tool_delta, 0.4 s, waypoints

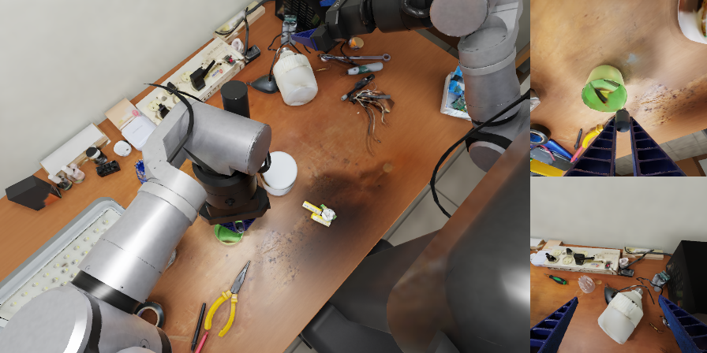R 86 476 499, -69 56 46, 57 2 82, 103. L -50 634 126, 4 98 -18, 99 0 17, 17. Camera 720, 0 94 34, 100 0 0

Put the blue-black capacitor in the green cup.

L498484504499497492493
